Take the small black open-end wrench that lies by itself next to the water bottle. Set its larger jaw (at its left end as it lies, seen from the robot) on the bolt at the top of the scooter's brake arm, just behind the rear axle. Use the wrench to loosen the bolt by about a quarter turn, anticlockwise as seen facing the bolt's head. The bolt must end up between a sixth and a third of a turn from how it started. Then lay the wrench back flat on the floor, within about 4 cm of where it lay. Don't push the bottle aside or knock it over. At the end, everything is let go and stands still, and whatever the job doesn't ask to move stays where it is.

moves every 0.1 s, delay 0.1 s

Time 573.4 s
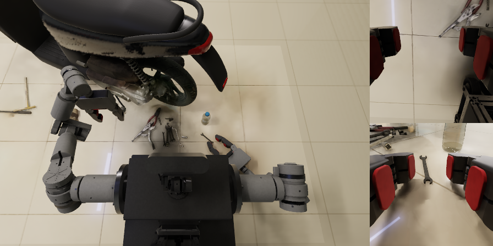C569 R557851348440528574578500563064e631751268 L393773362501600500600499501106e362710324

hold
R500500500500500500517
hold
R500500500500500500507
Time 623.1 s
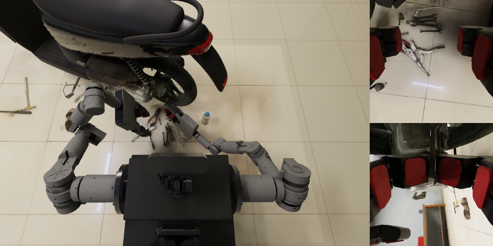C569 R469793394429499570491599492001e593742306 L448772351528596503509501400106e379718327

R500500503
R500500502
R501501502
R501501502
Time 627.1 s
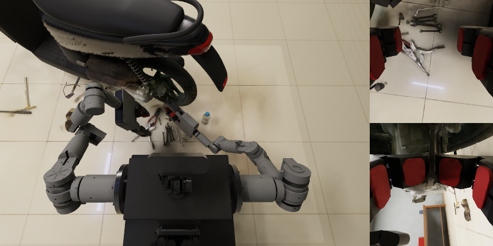C569 R470793397429499570490599491001e591742305 L448772351528596503509501400106e379718327

R501499501497500501500
R501499501
R501500501
R501501501
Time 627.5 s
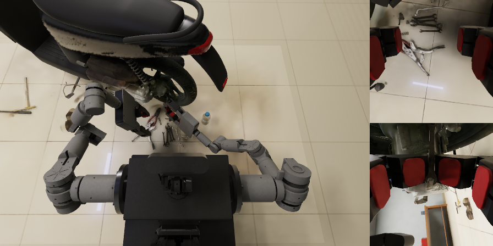C569 R470792397429501570488599487001e593741307 L448772351528596503509501400106e379718327

hold
R500501501
hold
hold
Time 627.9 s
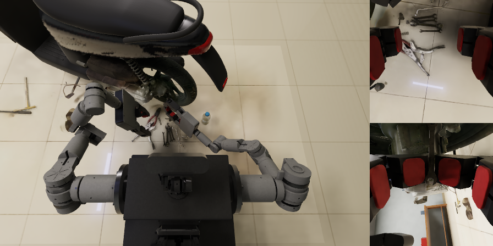C569 R470793397429501570489599488001e593741307 L448772351528596503509501400106e379718327

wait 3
R501500501
hold
R501500501
hold
R500500502
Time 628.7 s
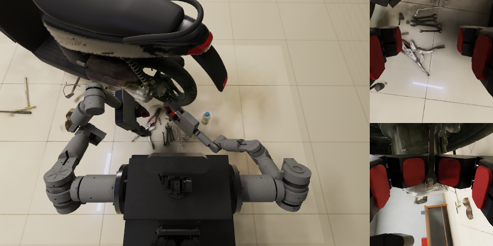C569 R470793397429501570488599487001e593741307 L448772351528596503509501400106e379718327

hold
hold
hold
hold
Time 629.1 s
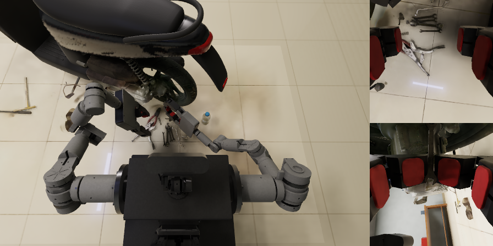C569 R470793398428501570489599487001e592741307 L448772351528596503509501400106e379718327

hold
R501502500503499497500
R501505500507499495500
R500507499508499494500
R500506499508499494500
R500504499505499496500
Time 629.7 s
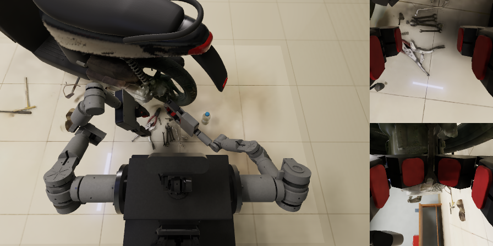C569 R470795398427500569496600496001e590742306 L448772351528596503509501400106e379718327

R500503500505499496500
R500504500506499495500
R500504500505500495500
R501504500505500496500
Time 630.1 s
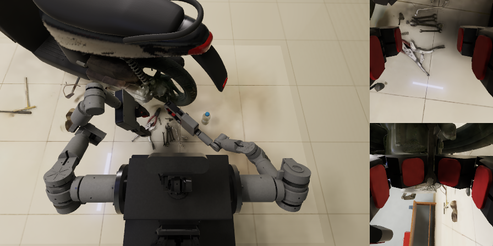C569 R470797398427499568502600503001e588743304 L448772351528596503509501400106e379718327

R501504500505499496500
R500503500504499496500
R500503500504500497500
R500503500504500497500
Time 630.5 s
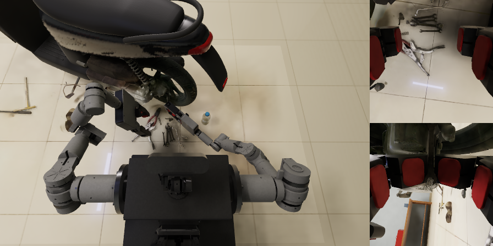C569 R471798398426499568508599510001e587744303 L448772351528596503509501400106e379718327

R500503499503500497500
R501503500503500497500
R501503500504500497500
R500502500503500498500
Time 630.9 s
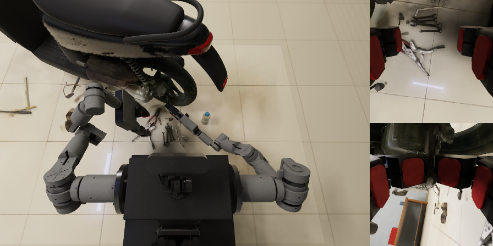C569 R471799398426499567512598515001e585745302 L448772351528596503509501400106e379718327

R500502500503499497500
R500502500504499497500
R501503501504500497500
R500503500504500497500
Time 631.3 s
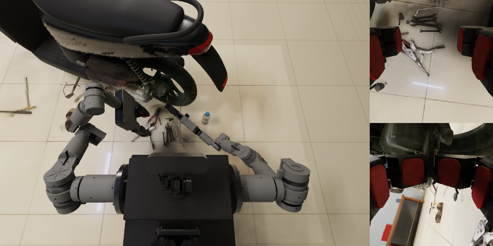C569 R471801398426499567516597520001e583746299 L448772351528596503509501400106e379718327

R500502500503500498500
Re501500501
Re504498505
R501499502e506499503
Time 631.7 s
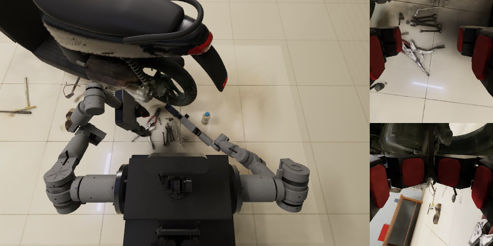C569 R471801398426498567518596522001e580747297 L448772351528596503509501400106e379718327

Re505500501
Re505500500
Re505500501
Re505500501
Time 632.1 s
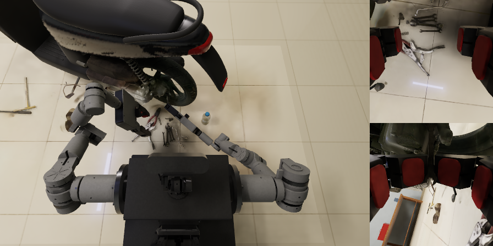C569 R471801398426498567518596523001e580746298 L448772351528596503509501400106e379718327

R501501500501499498500e503498504
R502502500502499497500e502499503
R501503500503499497500
R501503500503499497500
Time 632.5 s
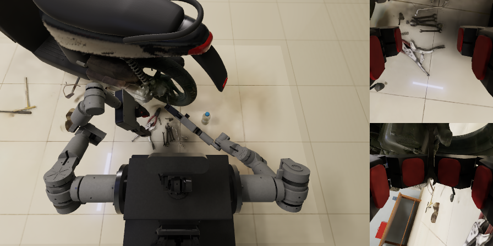C569 R472802398425499566521595525001e581746298 L448772351528596503509501400106e379718327

R501503500503499497500
R501503501504499496500
R502503501504499496500
R502503501503499497500
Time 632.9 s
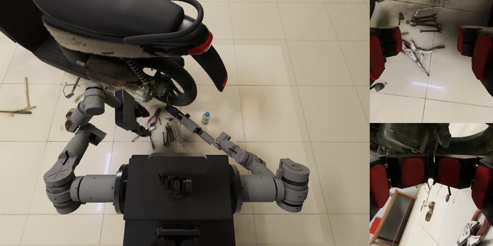C569 R472803399424499565525592530001e579747296 L448772351528596503509501400106e379718327

R501502501
hold
Re503498506
Re504497507
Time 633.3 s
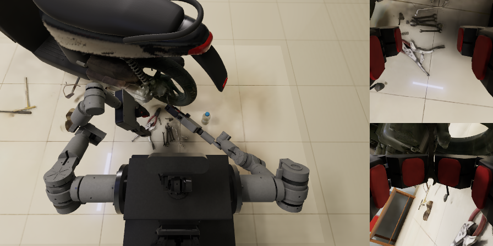C569 R472803399424499565526591532001e578748294 L448772351528596503509501400106e379718327

hold
hold
hold
hold
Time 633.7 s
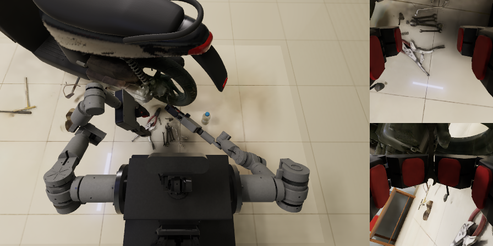C569 R472803399424499565527591532001e578748295 L448772351528596503509501400106e379718327

hold
hold
hold
R500499497499499501500
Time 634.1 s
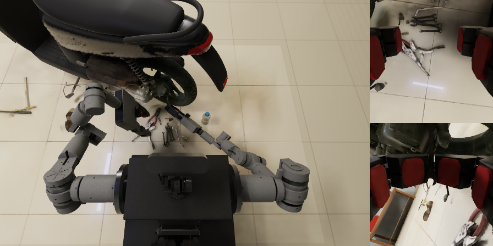C569 R472803399424499565526591532001e579747296 L448772351528596503509501400106e379718327

R499499495498499501500
R498500493497499501500e515489523
R497498494498498500500e513490519
R498499495498498500499
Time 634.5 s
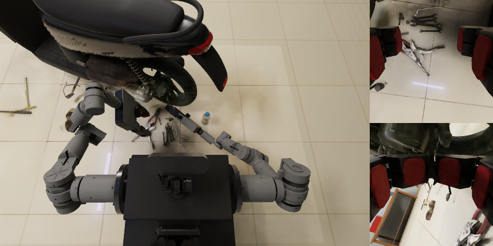C569 R472802398424500564524593529001e582745301 L448772351528596503509501400106e379718327

R499500494
R499497494496499504499
R499494494492499508499
R498493493491499509499
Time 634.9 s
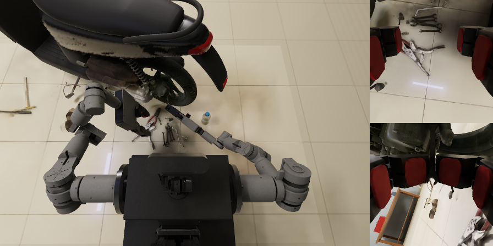C569 R472801396422500563520595525002e585743304 L448772351528596503509501400106e379718327

R499493495492499508499
R500492497492500508499
R500492500492501507499
R499492500491501507499
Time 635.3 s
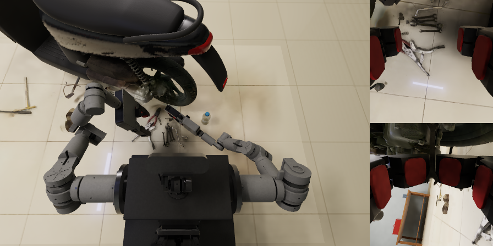C569 R470799392421499562508599513002e587742306 L448772351528596503509501400106e379718327

R500492501491501507499
R501493502492501507499
R501493501492501507499
R500493501491501507499
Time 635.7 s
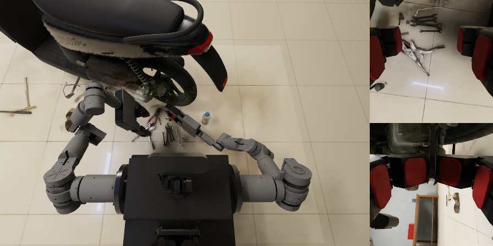C569 R470796392422498563497600500002e590740308 L448772351528596503509501400106e379718327

R500492502491502507499
R501489503488502508499
R502487504485502508499
R503486507484502507499
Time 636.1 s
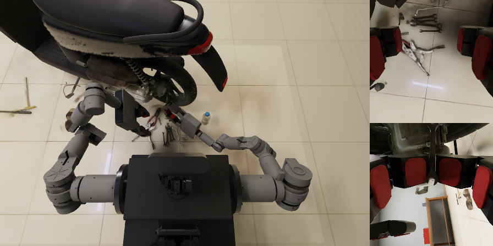C569 R470792393424500565486598484002e594737312 L448772351528596503509501400106e379718327

R503486507483502507499
R502487508482503506499
R502488509482504504499
R500491509485506501499
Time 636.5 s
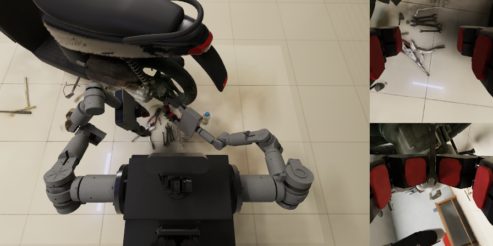C569 R470785395426509566475588460002e602730318 L448772351528596503509501400106e379718327

R498494508488507498499
R497496507488507497499e502500499
R497496507488508497499e498501499
R498498506491506499499
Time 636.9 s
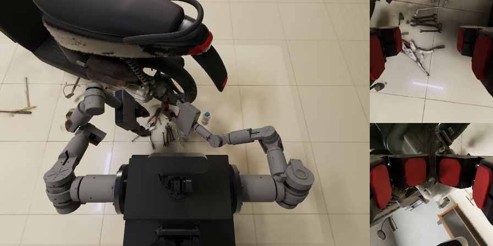C569 R470781400433522571472581448002e605726320 L448772351528596503509501400106e379718327

R499501503494503500499
R499501502496502500499
R501502503496502499499e501505496
R501501504496502499499e502507495
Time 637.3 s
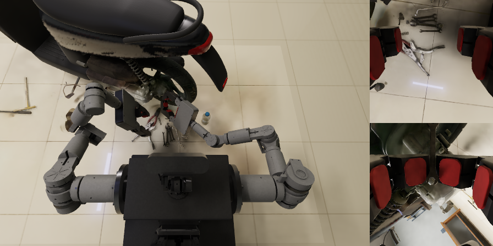C569 R469781401437529572470576442002e604725321 L448772351528596503509501400106e379718327

R500502503497501500499
R500502502497501500499
R499501501496501500499
R500501502496502500499
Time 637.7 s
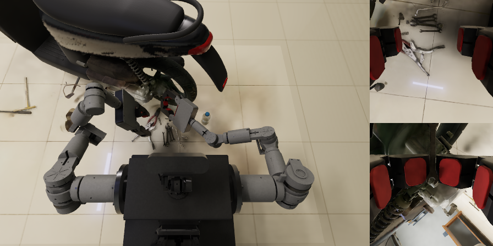C569 R469781402438533571469573440002e604727320 L448772351528596503509501400106e379718327

R500501503497502500499e497505496
R500502503497502500499e498507495
R500502502496502500499
R500502501497501499499
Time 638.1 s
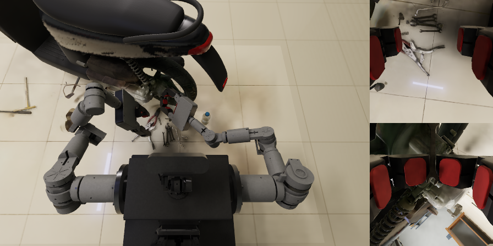C569 R469780404440535572466570437002e603727320 L448772351528596503509501400106e379718327

R500502500
R500502500e501506496
R501502500e501507495
R501503499
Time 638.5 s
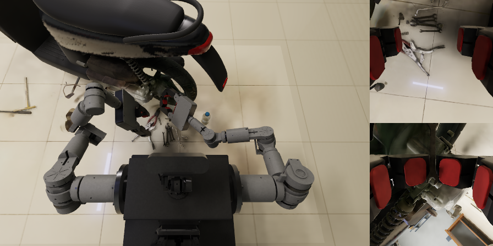C569 R468780404441537571466569436002e602727320 L448772351528596503509501400106e379718327

hold
hold
hold
hold
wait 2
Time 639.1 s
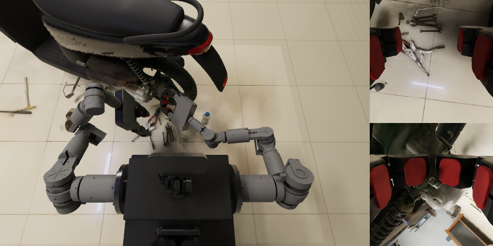C569 R468780404441537571467569436002e602727319 L448772351528596503509501400106e379718327

L495502502
L490503505
L488503505
L489503505e481492498
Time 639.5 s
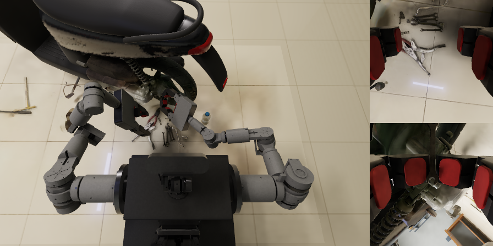C569 R468780404441537571467569436002e602727319 L446772352528596503509501400106e377718326

L491503504e480491498
L491503503
L493501503
L494502503
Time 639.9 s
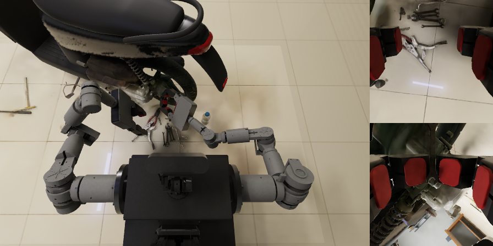C569 R469780404441537571467569436002e602727319 L442774353528596503509501400106e371716325

L494502503
L494502503
L495502502
L496501502e492496499
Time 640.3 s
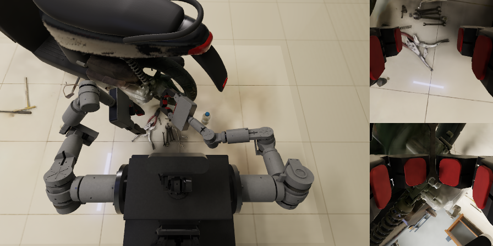C569 R469780404441537571467569436002e602727319 L439774355528596503509501400106e369716325

L496501502e492495499
L496501501
L496501501
L497501501
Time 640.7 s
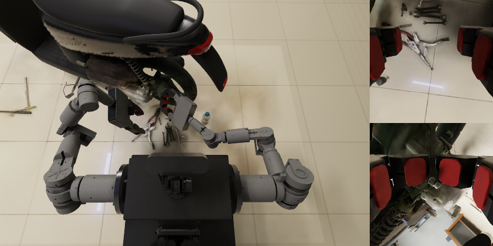C569 R469780404441537571467569436002e602727319 L438775355528596503509501400106e367715324

L497501502
L497501501
L498500501
L498500501
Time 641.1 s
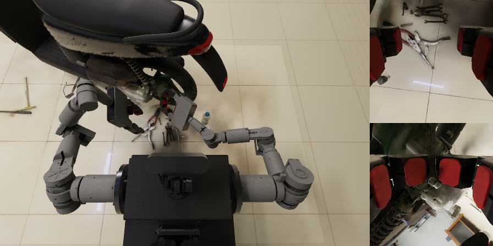C569 R468780404441537571467569436002e602727319 L436775356527596503509501400106e366715324

L498501501
L498501501
L498501501
L498501501e494496499
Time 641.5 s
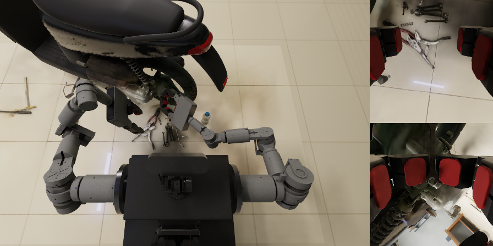C569 R468780404441537571467569436002e602727319 L436775356528596503509501400106e365715323

L498501501e493495499
L497500501
L497500501
L498501501
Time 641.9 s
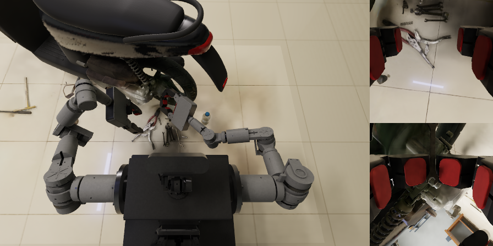C569 R468780404441537571467569436002e602727319 L435776356528596503509500400106e363714323

hold
hold
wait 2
R499501500501500500499
R498502501503500499499
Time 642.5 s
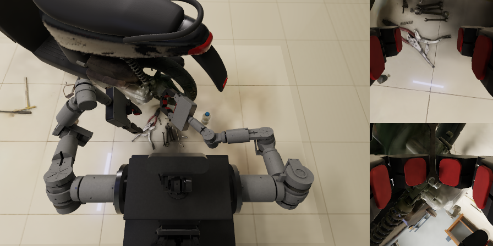C569 R469780404441537571467570436002e602727319 L434776356528596503509500400106e363714323

R499502501
R498501500502500499499
R498502500502500499499e497509493
R498502500e498509493
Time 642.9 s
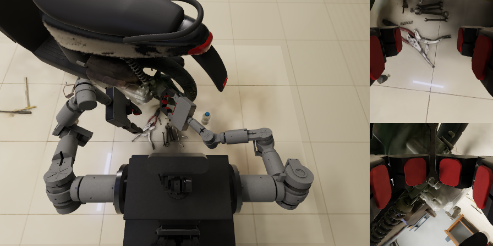C569 R468781404441536573468572438001e601729318 L434776356528596503509500400106e363714323

R499502499
hold
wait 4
R499500501
R500501501
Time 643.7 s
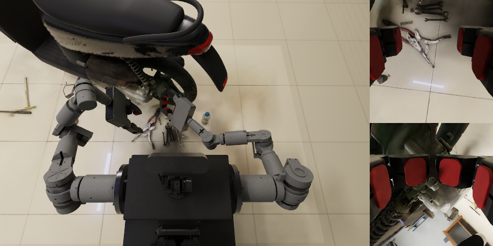C569 R468782404441536573468573439001e600731317 L434776356528596503509500400106e363714323

R500501501
R500501501
R500502501
R501502501
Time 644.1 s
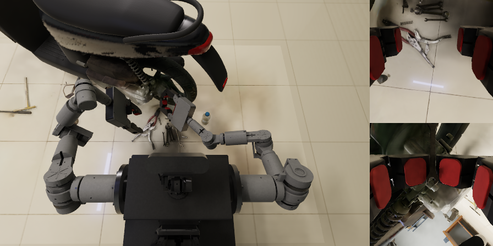C569 R468782404441536573468573439001e600731317 L434776356528596503509500400106e363714323

R501501501
R500501501
Re500504496
Re500504497
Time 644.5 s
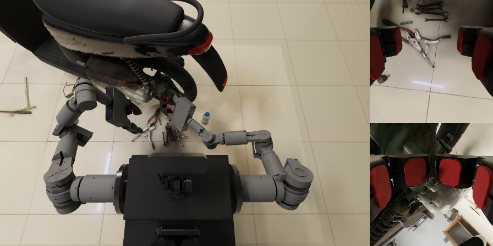C569 R468783405441535573468573439001e600731317 L434776356528596503509500400106e363714323

hold
hold
hold
R501502498505497500499
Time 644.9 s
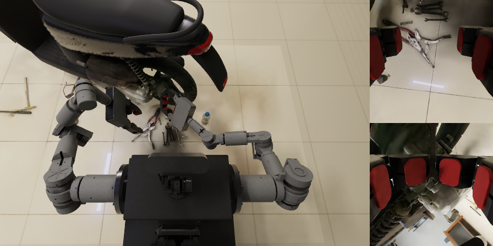C569 R468783405442536573468572439001e601732316 L434776356528596503509500400106e363714323

R502504496509495500499
R503506495510495499499
R503505495509495499499
R502504495508496500499
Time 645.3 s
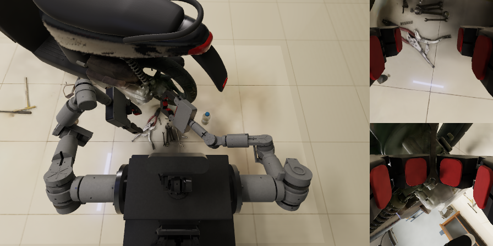C569 R468784403437527573472579446001e604736312 L434776356528596503509500400106e363714323

R502504496507497500499
R502504497507497499499
R501502498504498499499
R501502498504498499499
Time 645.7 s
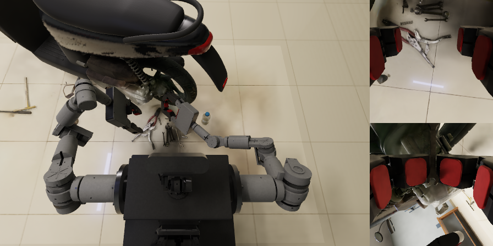C569 R469785402434520572474584453001e605738310 L434776356528596503509500400106e363714323

R501503499505498500499
R501503499505498499499
R501503498504498499499
R501502498504498499500
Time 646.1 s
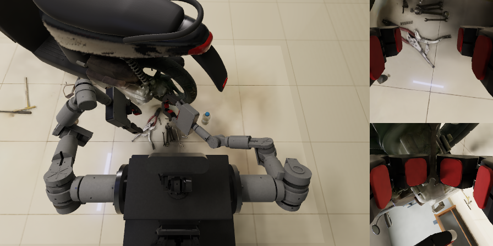C569 R469786401432517571476587457001e606738310 L434776356528596503509500400106e363714323

R501502499505498499500
R500502499
R500502499502500499499
R501503499503500499499
